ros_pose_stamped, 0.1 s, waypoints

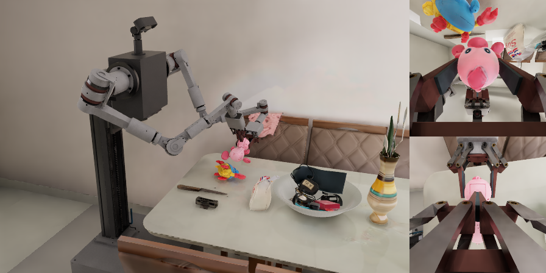R 469 193 212, 9 56 -83, 99 -16 0, 0. L 473 214 171, -15 -94 -30, 99 -15 0, 64. Camera 944 -1678 926, -32 88 -34, 94 34 0
right_pose: {position: {x: 0.4691, y: 0.1928, z: 0.2123}, orientation: {x: -0.728, y: -0.619, z: -0.225, w: 0.190}}
right_gripper: {position: 0.0000}
left_pose: {position: {x: 0.4735, y: 0.2139, z: 0.1706}, orientation: {x: 0.611, y: 0.525, z: -0.451, w: 0.386}}
left_gripper: {position: 0.0636}

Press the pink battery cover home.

right_pose: {position: {x: 0.4680, y: 0.1878, z: 0.2244}, orientation: {x: -0.730, y: -0.616, z: -0.222, w: 0.193}}
left_pose: {position: {x: 0.4729, y: 0.2121, z: 0.1719}, orientation: {x: 0.613, y: 0.521, z: -0.452, w: 0.386}}
left_gripper: {position: 0.0219}
